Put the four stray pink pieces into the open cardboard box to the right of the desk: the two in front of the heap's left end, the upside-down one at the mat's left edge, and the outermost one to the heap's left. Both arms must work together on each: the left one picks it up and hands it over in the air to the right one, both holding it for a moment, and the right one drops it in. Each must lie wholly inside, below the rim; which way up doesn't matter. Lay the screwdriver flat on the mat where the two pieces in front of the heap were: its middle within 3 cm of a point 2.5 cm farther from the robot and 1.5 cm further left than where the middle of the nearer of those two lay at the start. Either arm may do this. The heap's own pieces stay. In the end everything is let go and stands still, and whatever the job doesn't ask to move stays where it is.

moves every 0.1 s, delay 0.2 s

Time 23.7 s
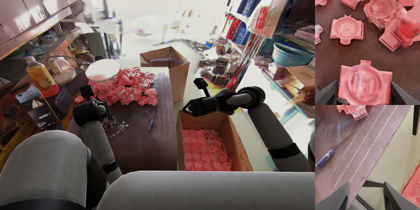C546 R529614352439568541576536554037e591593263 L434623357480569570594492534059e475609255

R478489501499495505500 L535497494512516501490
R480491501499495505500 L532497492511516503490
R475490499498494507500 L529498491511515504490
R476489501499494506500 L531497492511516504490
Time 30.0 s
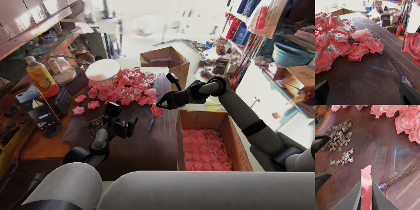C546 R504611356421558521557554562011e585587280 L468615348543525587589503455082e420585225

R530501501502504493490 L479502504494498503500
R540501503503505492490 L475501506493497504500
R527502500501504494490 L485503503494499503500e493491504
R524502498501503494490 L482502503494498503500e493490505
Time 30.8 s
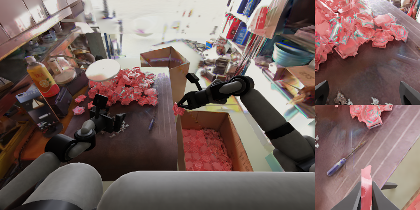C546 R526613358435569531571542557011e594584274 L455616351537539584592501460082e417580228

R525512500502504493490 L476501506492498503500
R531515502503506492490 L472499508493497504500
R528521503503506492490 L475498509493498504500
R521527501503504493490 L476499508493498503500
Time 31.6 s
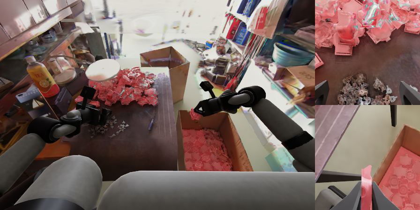C546 R545626360452577543584525548011e601583267 L439617356529556578594500466082e413575235

R519533501502504493490 L476500512493498503500
R512525497501502496490 L483496509496499503500
R511523499501502496490 L485498508495499502500
R515527501502503495490 L482501509494498502500
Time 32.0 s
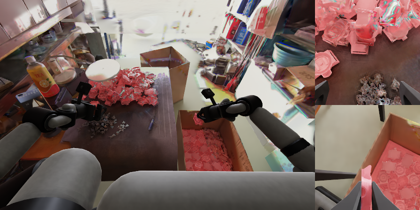C546 R551636360459579546587519545011e601584264 L432617360525561575595500468082e410572240

R518533501502504494490e493510493 L476499512493497503500
R510522498501503496490e494509493 L483494510496498503500
R507522498501503497490 L483495509496498502500
R513525503503503495490 L481500509494498502500
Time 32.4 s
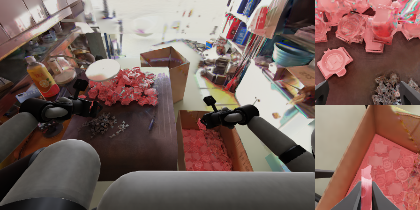C546 R558649359468581548591512540011e600586262 L425617364521568570596500471082e408567247

R518531503503504494490 L476500511492498503500
R508522498501502497490 L483493510496499503500
R505518499501502497490 L485492511498499503500
R507517502502502497490 L486500509497499502500
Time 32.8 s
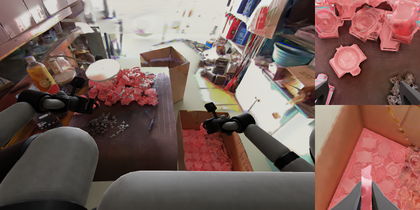C546 R563658361475582552593505537011e598589261 L420619366519574565596498473082e408562253

R509518502502502496490 L485502509496498502500
R506514502501501498528 L492500510
R502511501501501499528 L497502509
R501506501501500499523 L499505505
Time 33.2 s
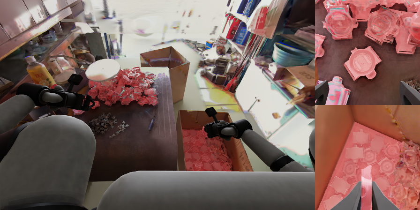C546 R568666361480582554594501533015e596591261 L415620370516576562597500475082e408561258

R499504501 L499506503
R500505501 L499504505
R500506501 L499504505
R499504501 L500503504
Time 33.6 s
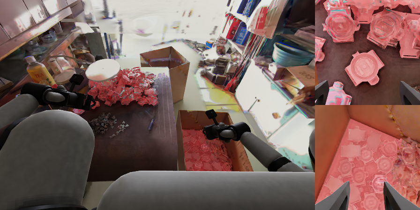C546 R569669361482582554595500533037e594592261 L415622371516577562597500475082e409562260

R498504501 L500503504
R499504502 L500504504
R499502501 L499503503
R497499502 L499500502
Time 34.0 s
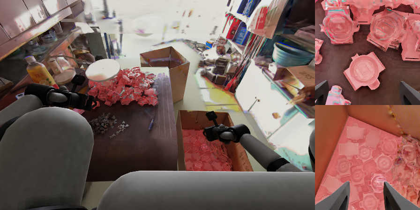C546 R570672360482582554595500533037e594592261 L415625373516577562597500475082e410563261

R497497503 L498498502
R497497502 L498498501
R497497502 L498499501
R497497502
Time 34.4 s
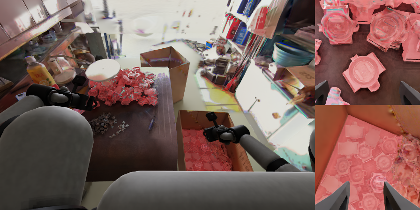C546 R570673360481582554595500533037e594592262 L415625373516577562597500475082e411564262

R498497502
R498497502 L500498501
R499498501 L500498501
hold
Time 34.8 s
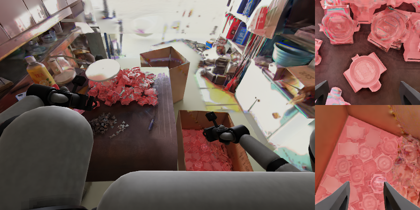C546 R570672361481582554594500533037e594592262 L415625373516577562597500475082e411564262

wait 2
L501504503
L502508506
L504512508
L505510509499500499500
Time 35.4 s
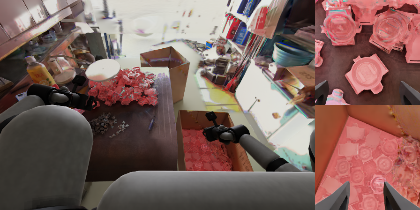C546 R570672361481582554594500533037e594592262 L415627374515577562597501475082e412565263

L504507508
L503504507
L502505505
L502505503
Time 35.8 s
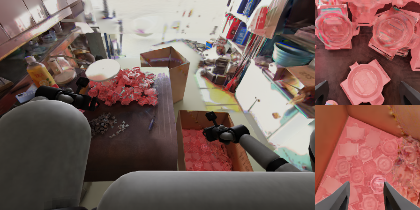C546 R570672361481582554594500533037e594592262 L416630377515577561597500476082e414567266

L504504503
L503504504
L503506504
L502503503500500500460
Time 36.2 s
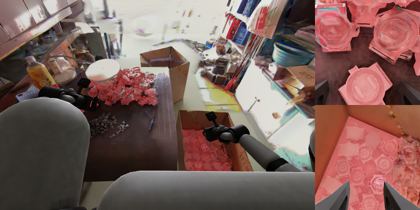C546 R570672361481582554594500533037e594592262 L416632378515578561597500476082e415568268

L502500501500500500460
L501498501500500500460
L501499500500500500465
L501499500500500500465
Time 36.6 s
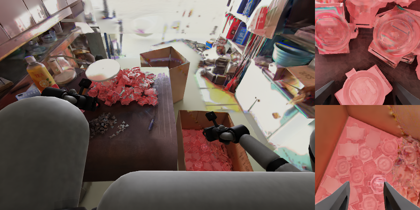C546 R570672361481582554594500533037e594592262 L417634379515578561597500476066e416569269

L501500499500500500465
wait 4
R496492500500499501500 L500495498
R492484500499498503500 L499491496
R485474499499497504500 L502486493501501500490
R486469497498497504500 L501483490503501501490
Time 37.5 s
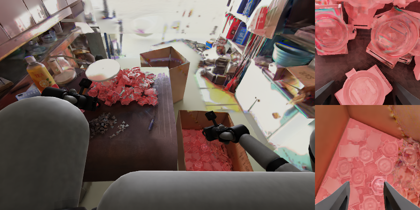C546 R568671361480581555594501534037e594592262 L418633379516577561597499475066e416569268

R486467498498497505500 L503484489503501500490
R488467498498497504500 L509491486504502499490
R488466499498497504500 L517492486507503498490
R485465499498497505500 L521494484508504498490
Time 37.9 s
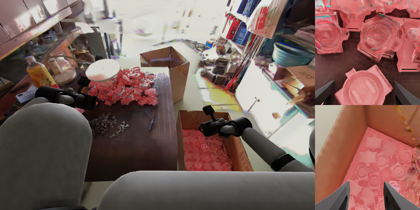C546 R560659361471580552592508539037e597590261 L420627376518575564596500473066e413567263

R492476500499498503500 L513499487504503499490
R492476499499498502500 L513499487504503499490
R488472497497497503500 L518494488508504498490
R484465498498497505500 L525493485509505498490
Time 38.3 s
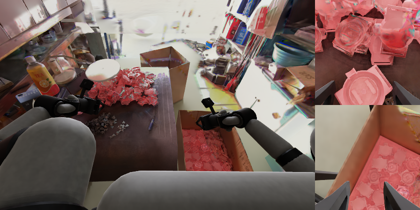C546 R555648361463579549589514543037e599587262 L427625371524568569595500468066e411568255

R491473502500498503500 L516503486504503498490
R491475500499498502500 L516501487505503498490
R488472497497497503500 L519493489508504498490
R483465498498496505500 L526493486509505498490
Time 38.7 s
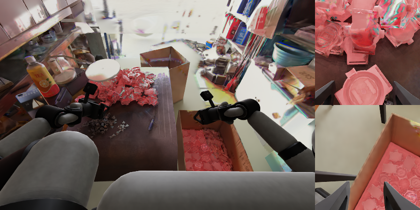C546 R549637360457578546586520547037e600585264 L435624366530559575593500462066e410570248

R490473502500498503500 L516500488505503498490
R485477499499497504500 L516499491506503498490
R478477496498496506500 L521493493509505498490
R472471496498495507500 L527491491510506498490
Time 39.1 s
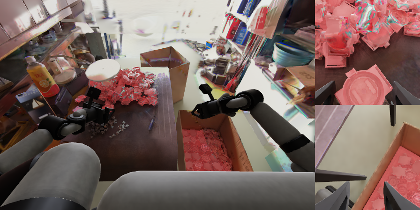C546 R544628360451576543583525550037e600584266 L443623362536551578591500458066e411572242

R469473496498494508500 L525494490509505498490
R467480495498493508500 L525493492510505497490
R464484493497493509500 L527493493510505497490
R475490493497495506500 L519498494505504498490
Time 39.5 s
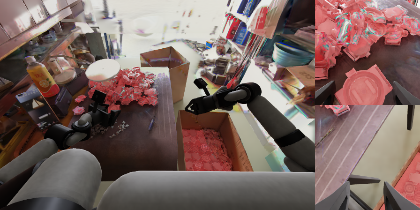C546 R532618358441571537576534555037e597585270 L453619359543537582587505452066e412575238

R477491494497495506500 L518496495506504498490
R471490492497494507500 L521492495508505498490
R463487491496493509500 L526494492509505497490
R474489494497495507500 L518493495507504498490
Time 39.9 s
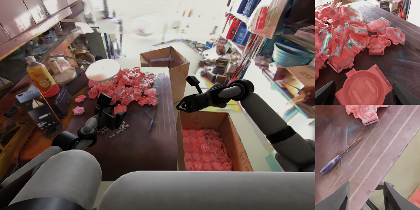C546 R522615357433567531569542559037e594585273 L460618357548530582585507448066e414578237

R476489494497495507500 L519494495506504497490
R471489492497494508500 L522492495508505497490
R466487491497493509500 L524494494508505497490
R471487494498494507500 L520493496508504498490
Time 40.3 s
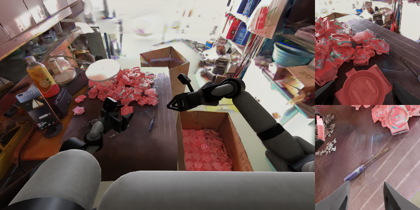C546 R509611354423560523558551563037e590587276 L470617354555518581581509442066e417582235

R478490497498496506500 L515493498507503498490
R484492498498497504500 L511495498505502499490
R487494498498497504500 L509496499505502499490
R489493497499497503500 L510496499505503499490
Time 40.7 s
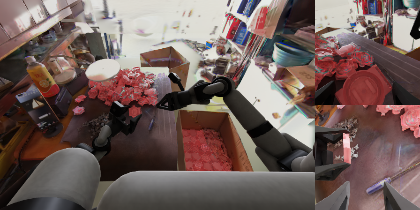C546 R501608352418554517551556565037e586587279 L476615352559510580579512440066e420586234

R491495498499498503500 L509497498504502499490e501500504
R492495499 L507496499503501500490e500499504
R492496499499499502500 L505496500503501500490
R492496498 L505497500503501500490
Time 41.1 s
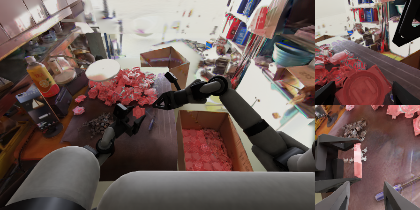C546 R496606351415551513546559566037e584587280 L481614350562504578577514438066e422588235

R494497499499499502500 L505497500503501500490
R495497499 L504497500
R496498499 L503497501502501500490
R497497500 L502498500
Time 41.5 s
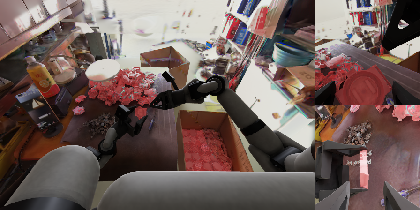C546 R494606351414549512544561566037e583588281 L483614350563501578576516438066e422588235

R499498500e502495502 L501499501
Re503495502
hold
R503501501
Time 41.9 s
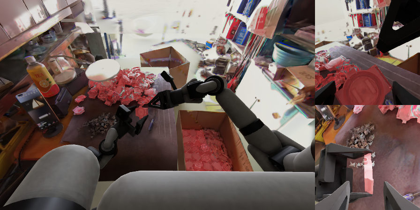C546 R492605350413548511542561567037e582588281 L484613350564500577576516437066e423589235

hold
hold
hold
hold
